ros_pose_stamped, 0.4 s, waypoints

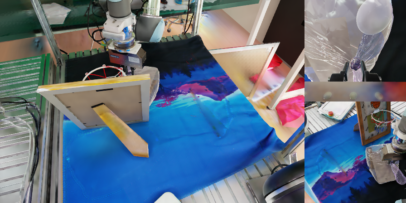R 309 -45 52, -1 0 -100, -58 -81 0, 22. Camera 1030 -135 660, -64 17 -75, 28 96 -2
pose: {position: {x: 0.3089, y: -0.0453, z: 0.0516}, orientation: {x: 0.952, y: -0.307, z: -0.004, w: 0.000}}
gripper: {position: 0.0216}

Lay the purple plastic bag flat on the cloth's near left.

pose: {position: {x: 0.3108, y: -0.0184, z: 0.0850}, orientation: {x: 0.970, y: -0.243, z: -0.003, w: 0.000}}
gripper: {position: 0.0000}
